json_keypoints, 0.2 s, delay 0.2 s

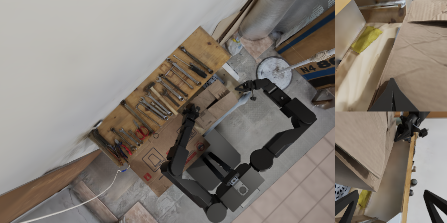R 389 -467 238, 55 80 -25, 11 23 97, 99. L 517 -178 181, 35 -76 -55, -94 -28 -21, 0. Camera 582 17 1472, 2 -3 -100, -70 -71 0
{"right": {"points": [323.2, -562.7, 267.7, 382.6, -480.6, 180.2, 395.4, -453.3, 294.8]}, "left": {"points": [475.3, -86.7, 246.6, 508.1, -180.8, 179.0, 526.8, -175.2, 183.2]}}

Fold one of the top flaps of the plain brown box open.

{"right": {"points": [330.9, -520.4, 260.6, 386.9, -437.1, 171.6, 400.4, -408.8, 287.4]}, "left": {"points": [471.8, -88.6, 231.3, 503.8, -181.6, 161.8, 522.6, -176.1, 166.1]}}
